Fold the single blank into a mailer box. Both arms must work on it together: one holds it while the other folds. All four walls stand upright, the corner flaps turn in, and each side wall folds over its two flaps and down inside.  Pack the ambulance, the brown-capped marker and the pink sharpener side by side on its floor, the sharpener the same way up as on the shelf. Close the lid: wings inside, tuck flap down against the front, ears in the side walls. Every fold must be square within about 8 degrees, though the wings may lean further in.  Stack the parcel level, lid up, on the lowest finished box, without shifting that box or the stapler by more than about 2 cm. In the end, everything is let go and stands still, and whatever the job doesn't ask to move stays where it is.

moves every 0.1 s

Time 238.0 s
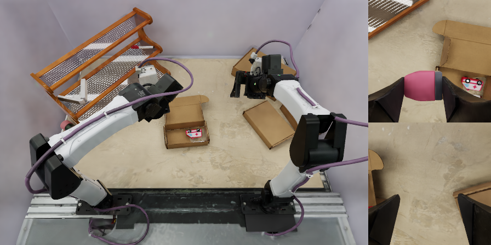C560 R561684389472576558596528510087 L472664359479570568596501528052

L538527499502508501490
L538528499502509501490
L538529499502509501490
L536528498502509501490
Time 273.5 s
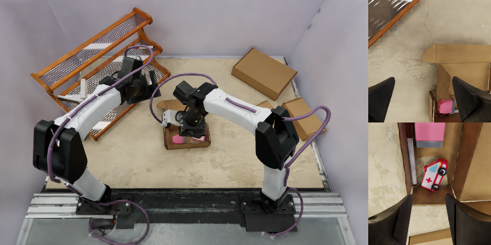C560 R512695349480598498491501600050 L464679384515577562596473511086

R508505503500501496500
R507505502500501496500
R506505501499501497500
R506505501499501497500
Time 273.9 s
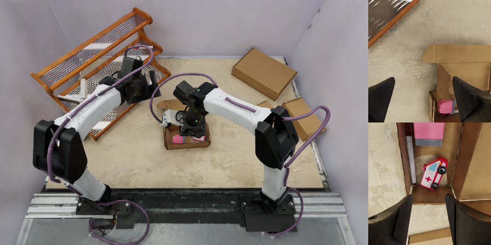C560 R513695349481598498491501600050 L464679384515577562596473511086

R505505501
R504503502
R502501501
hold
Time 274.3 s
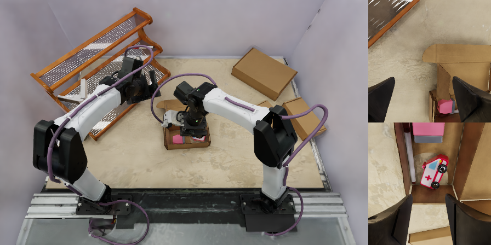C560 R514696349483599497492501600050 L464679384515577562596473511086

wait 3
R501501501500506499500
R503502502499511499500
R505503503498517498500
R506503503498521498500
